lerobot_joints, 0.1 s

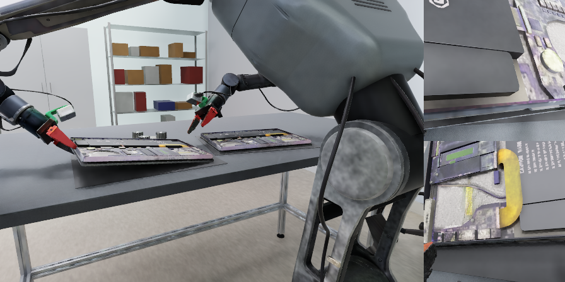R joints 14 154 -77 10 -43 -26, 327 37 82, -29 74 -61, 93 7 -35, 93. L joints -11 119 -113 -44 85 93, 311 421 57, -37 -69 -62, -89 8 44, 94. Camera -509 451 254, 85 -48 -23, -49 -87 0
{"right_j1.pos": 13.8, "right_j2.pos": 153.9, "right_j3.pos": -76.9, "right_j4.pos": 10.1, "right_j5.pos": -42.9, "right_j6.pos": -25.7, "right_grip.pos": 99, "left_j1.pos": -11.1, "left_j2.pos": 118.6, "left_j3.pos": -113.0, "left_j4.pos": -43.8, "left_j5.pos": 84.6, "left_j6.pos": 92.8, "left_grip.pos": 100}

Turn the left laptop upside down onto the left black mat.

{"right_j1.pos": 11.0, "right_j2.pos": 156.1, "right_j3.pos": -79.9, "right_j4.pos": 14.1, "right_j5.pos": -43.5, "right_j6.pos": -29.4, "right_grip.pos": 100, "left_j1.pos": -11.0, "left_j2.pos": 122.4, "left_j3.pos": -116.7, "left_j4.pos": -46.1, "left_j5.pos": 87.3, "left_j6.pos": 96.0, "left_grip.pos": 100}
